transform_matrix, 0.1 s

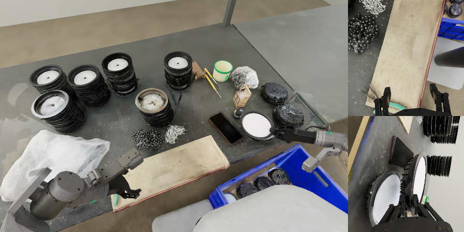R 317 -400 91, 65 63 -42, 30 30 91, 14. L 291 183 121, 17 -42 -89, -93 -37 0, 72. Camera 129 86 714, 52 -17 -84, -31 -95 0
right matrix: -0.697 0.299 0.652 0.317 0.717 0.298 0.630 -0.400 -0.006 0.906 -0.423 0.091; gripper: 0.014
left matrix: 0.334 -0.927 0.169 0.291 -0.826 -0.375 -0.421 0.183 0.453 0.001 -0.891 0.121; gripper: 0.072

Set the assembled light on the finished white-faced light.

right matrix: -0.657 0.324 0.681 0.316 0.754 0.289 0.590 -0.439 -0.006 0.901 -0.434 0.084; gripper: 0.000
left matrix: 0.334 -0.928 0.168 0.291 -0.827 -0.374 -0.421 0.183 0.453 0.001 -0.891 0.121
